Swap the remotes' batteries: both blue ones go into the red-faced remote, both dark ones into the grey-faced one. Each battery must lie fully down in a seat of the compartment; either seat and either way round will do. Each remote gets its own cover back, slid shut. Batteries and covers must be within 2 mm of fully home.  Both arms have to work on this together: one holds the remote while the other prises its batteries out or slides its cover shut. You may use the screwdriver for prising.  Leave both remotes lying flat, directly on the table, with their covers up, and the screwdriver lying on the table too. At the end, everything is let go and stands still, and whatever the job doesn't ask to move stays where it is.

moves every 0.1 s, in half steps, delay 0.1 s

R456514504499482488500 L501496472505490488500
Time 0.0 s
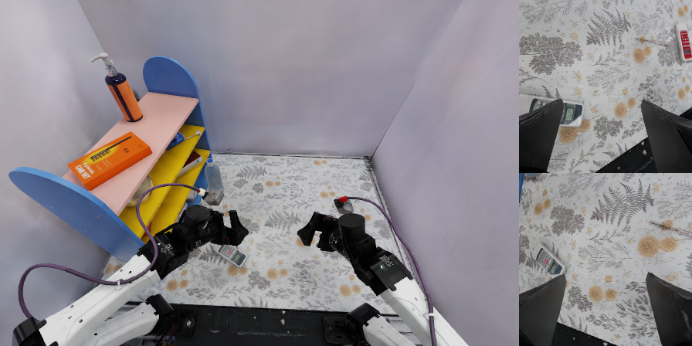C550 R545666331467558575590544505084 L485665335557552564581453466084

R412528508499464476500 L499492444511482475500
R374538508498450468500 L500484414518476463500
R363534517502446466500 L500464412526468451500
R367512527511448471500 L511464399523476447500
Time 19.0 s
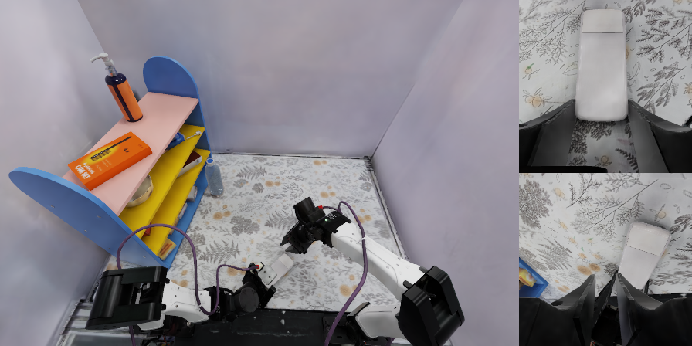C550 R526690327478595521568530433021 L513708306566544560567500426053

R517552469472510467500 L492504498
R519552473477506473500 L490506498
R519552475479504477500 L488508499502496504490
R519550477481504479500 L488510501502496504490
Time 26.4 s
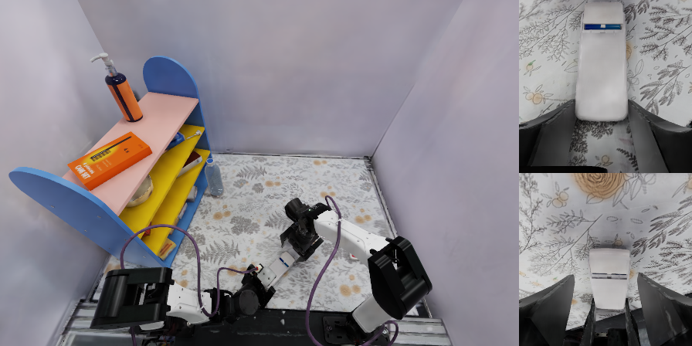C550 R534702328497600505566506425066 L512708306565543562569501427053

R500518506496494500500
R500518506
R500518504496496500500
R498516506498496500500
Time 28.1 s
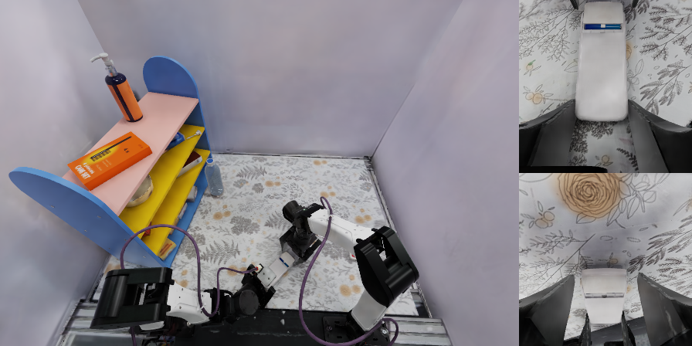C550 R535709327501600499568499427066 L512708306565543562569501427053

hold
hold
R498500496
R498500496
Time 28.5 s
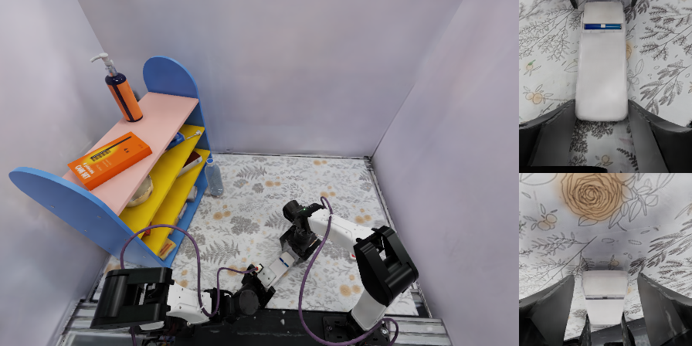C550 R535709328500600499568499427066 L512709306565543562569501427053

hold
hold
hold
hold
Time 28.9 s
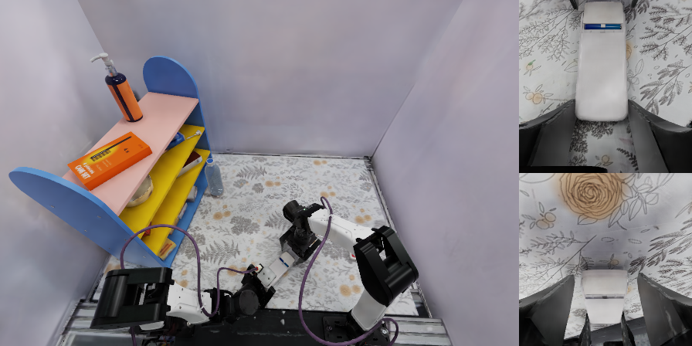C550 R535709327500600499568499427066 L512709306565543562569501427053

hold
R500500500498502500493
R500500500498502500493
R500500500498502500486
R500498500500502500486
R500498500500500500486
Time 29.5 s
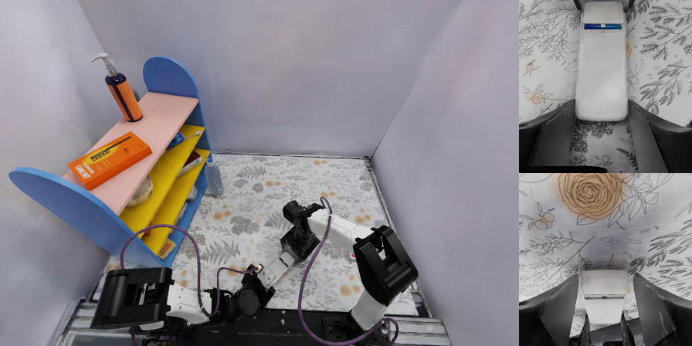C550 R535710327500600498568499427053 L512709306565543562568501427053

R502498500500500500486
R502498500500500500486
R502498502500500500486
R500498500500500500493
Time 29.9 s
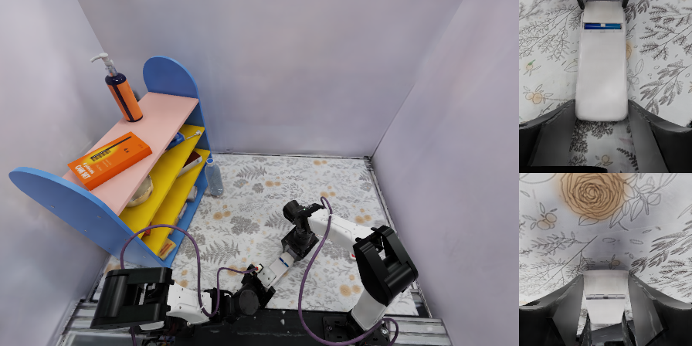C550 R535710328499600499568500427046 L512709306565543562568501427053

R500498500500500500493
R506494506500500500493
R511490511
R511478513506500502490
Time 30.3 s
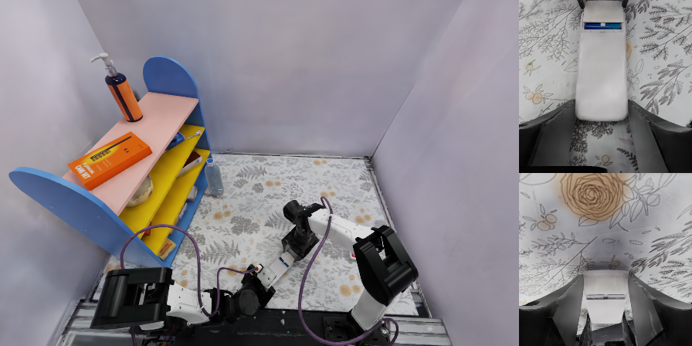C550 R535710328499600499567500426046 L512709306565543562568501427053

R505466514510498504490
R499454514514496505490
R495444514518496507490
R493440518520496509490
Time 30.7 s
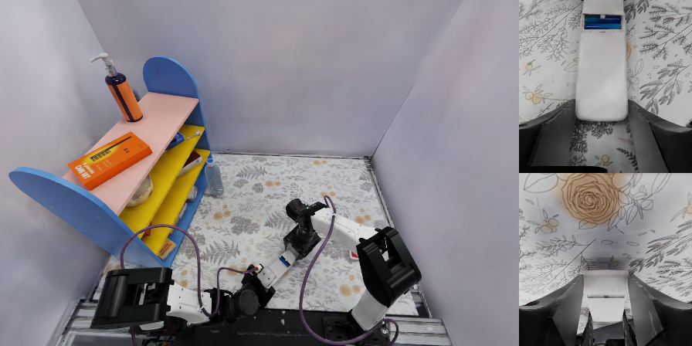C550 R536707329498600501567502426046 L512709306565543562568501427053

R493440518520496509490
R497444520522496509490
R501444524524496507490
R531456515528500501490
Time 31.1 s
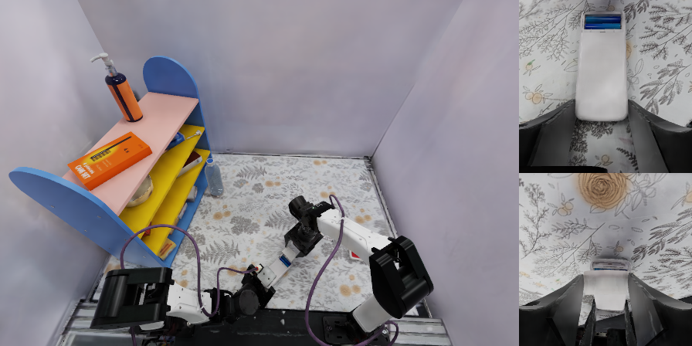C550 R536700330494599508567510426046 L512709306565543562568501427053

R560470503528504495490
R582486492527506489490
R590496490527506485490
R590502494529506483490
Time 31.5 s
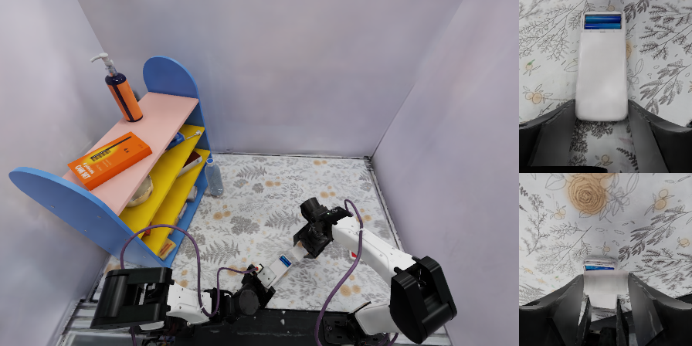C550 R544697327496599516564515425046 L512709306565543562568501427053

R592504496529506483490
R568500505525504487490
R558508501517502487490
R548518496509502488490
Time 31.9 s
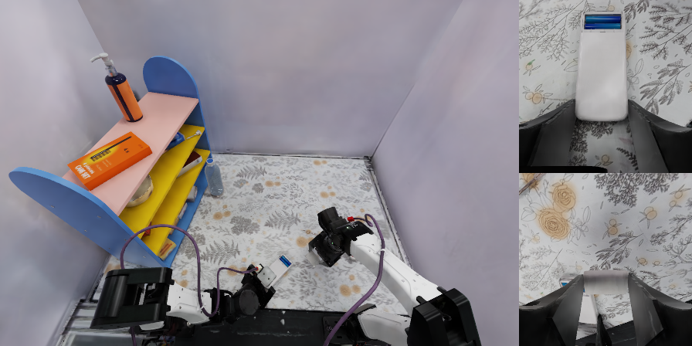C550 R557698323503597525561518423046 L512709306565543562568501427053

R542522494506502490490
R530526499500500490490
R518526505496498490490
R512532505491496488490
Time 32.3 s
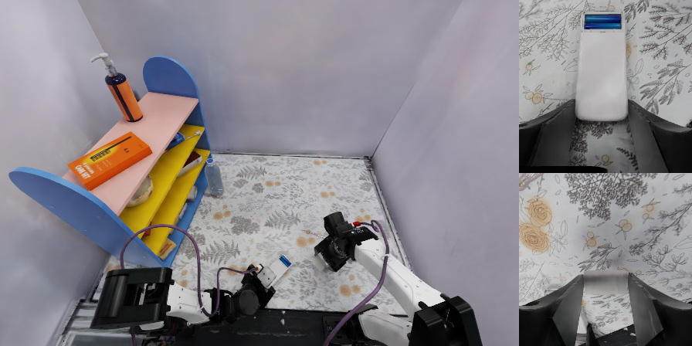C550 R562702320506598521560514421046 L512709306565543562568501427053

R512536503489496489490
R510530504492498490490
R508518508500498492490
R508516510500498492490
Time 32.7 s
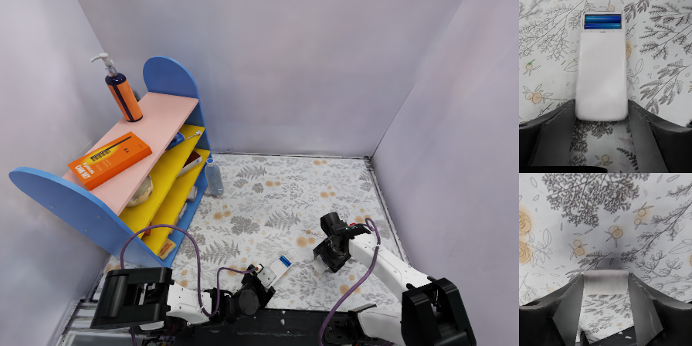C550 R562707319509599512560505420046 L512709306565543562568501427053

R508516510500498492490
R508520506498498492490
R508520506498496492490
R506518508498496494490
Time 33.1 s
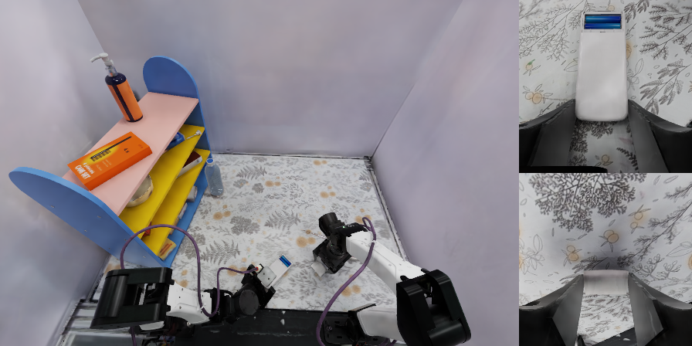C550 R563709318510599509560501420046 L512709306565543562568501427053

R506514508500496494490
R506510510502496494490
R505504512506498496490
R505502512506498496490
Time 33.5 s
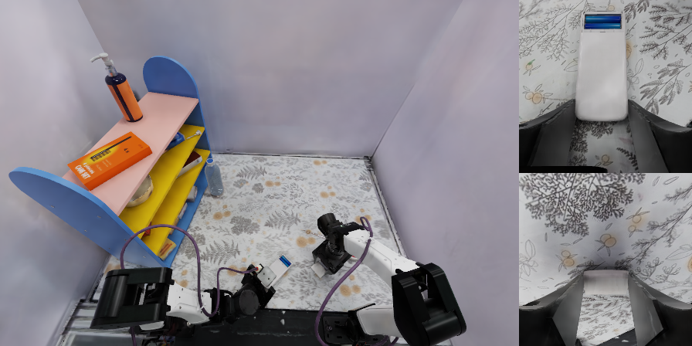C550 R563710318511599506560498420046 L512709306565543562568501427053

R505502512506498496490
R507502512506498496490
R504502510506498496490
R504502506
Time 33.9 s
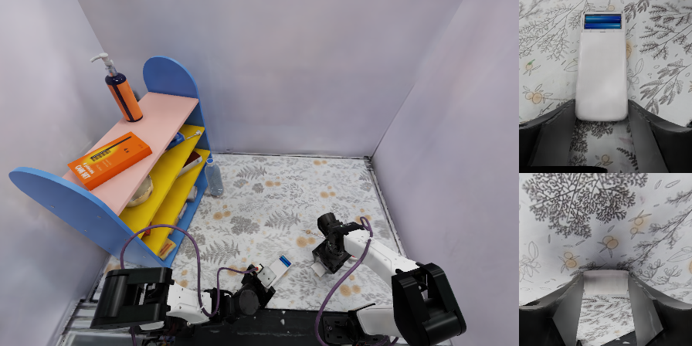C550 R563711319512599508560499420046 L512709306565543562568501427053

R502502502
hold
hold
hold
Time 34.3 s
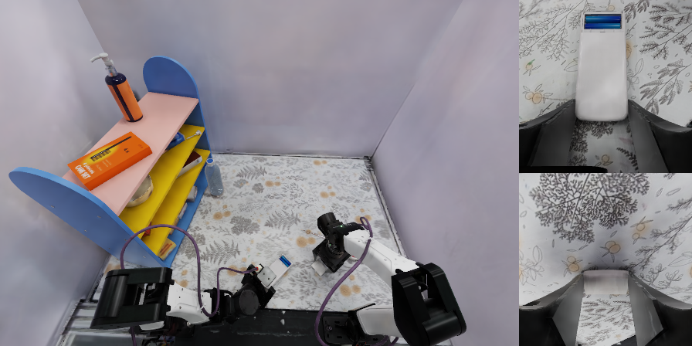C550 R564711319513599509560499420046 L512709306565543562568501427053

hold
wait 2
R500498500500500500517 L502498502500500500525
R500498500500500500517 L500498500500500500525
R500498500500500500515 L502498502500500500522
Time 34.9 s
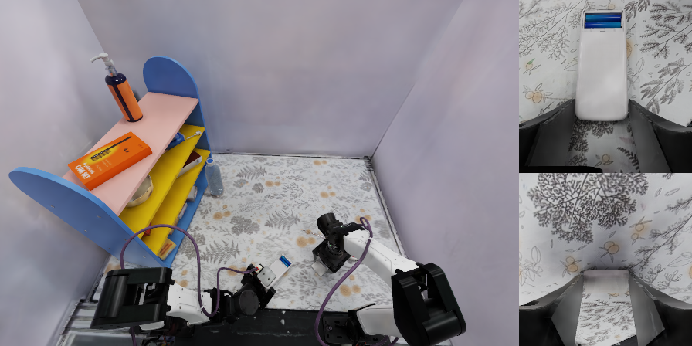C550 R564711319513599509561499420060 L511709306565544562569502427076

L504496500
L504496500
L504496498
L504496500
R498484504508500504500 L504496500
R496468510514500505500 L504496500
R497454514522500507500 L506486498500500494500
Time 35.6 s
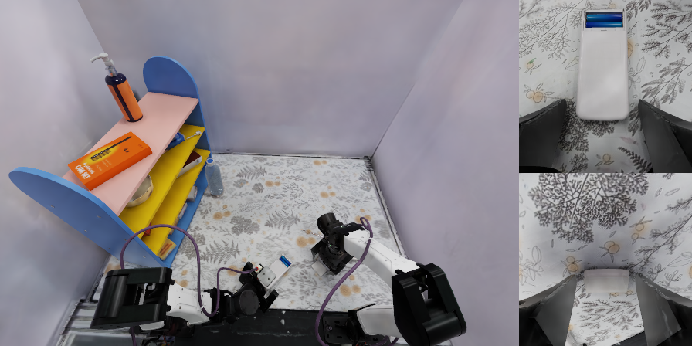C550 R563709320512599512561502420061 L511709306565544562569502427077

R495450514524498507500 L508476500500500490500
R495452512522498507500 L510466502499500488500
R494454510522498507500 L512456503501498484500
R496454510522498507500 L514452503501498482500
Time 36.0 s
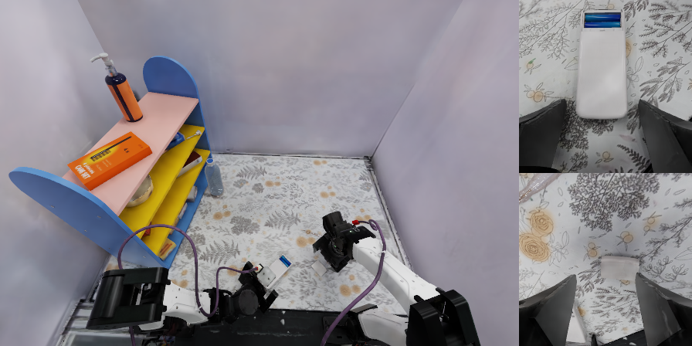C550 R563701323508596526561516422061 L511707305566544561568501426078

R495452512524494507500 L516450503503498480500
R527464523512470499505 L516450505503498480500
R562478531500444492505 L516448503503498478500
R601490549487430485510 L516446505503498478500
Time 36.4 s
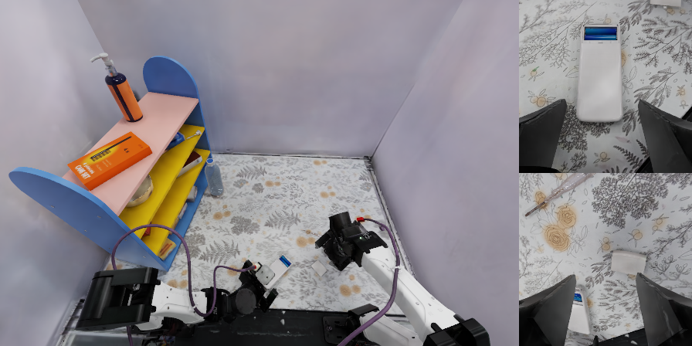C550 R565696324506593535564523427064 L512703305568540561568498426078

R613488563483420483507 L516446505503498478500
R613488569481412483511 L514456505501498482500
R615490566481408483507 L512468503501498484500
R611492565483412485510 L512474503501498488500
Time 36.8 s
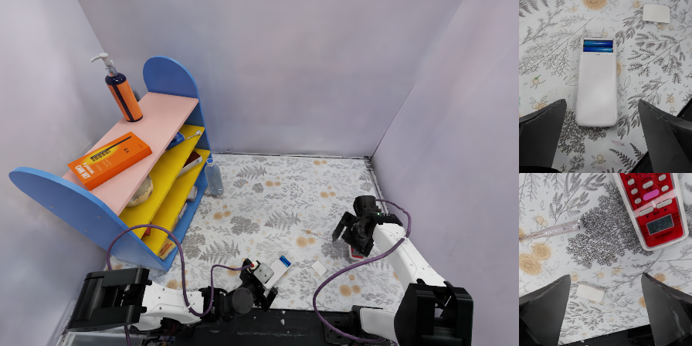C550 R587696334506597525586507450078 L513698305570536561567494426078

R605494565483420487506 L510478504501498488500
R570508547486442495500 L510478504501498488500
R537520528486462501500 L510478504501498488500
R508518508490478504500 L510478504502498490500
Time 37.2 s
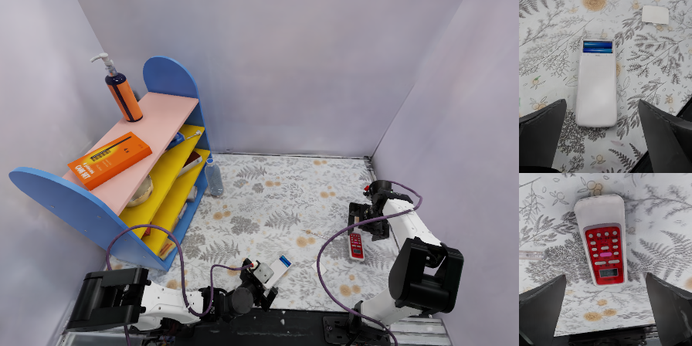C550 R601697342506598517597498476083 L513698305570536561567494426078

R498506506494488506500 L510480504502498490500
R499494512502494506500 L508484504502498492500
R499492514504498506500 L506486504502498494500
R497494514504500506500 L502492504
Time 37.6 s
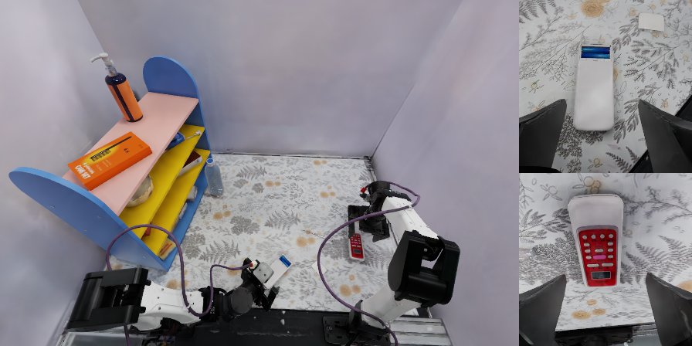C550 R601699341505599514598497481083 L514696305572533561567492426078

R497494514504500506500 L500496502
R497496512502500506500
R496498508
R496502502
